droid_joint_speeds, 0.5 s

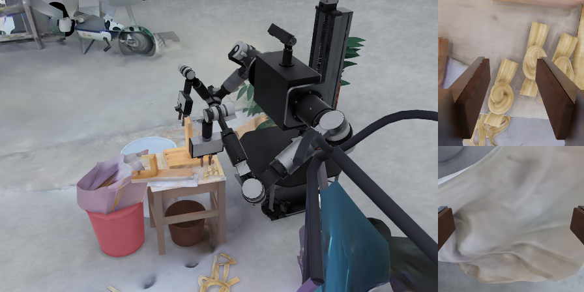R joints 123 -66 -86 -114 31 133 11, 403 -464 355, 23 2 -97, 0 -100 -3, 74. L joints -149 -83 149 -107 -67 107 6, 458 169 500, -3 -24 -97, -100 1 3, 29. Camera 868 1477 1529, -28 -78 -56, -94 34 0

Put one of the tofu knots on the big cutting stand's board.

[0.00, 0.00, 0.00, 0.00, 0.00, 0.00, 0.00, 0.00, -0.04, 0.21, -0.05, 0.03, -0.19, -0.15, 0.57, 0.59]
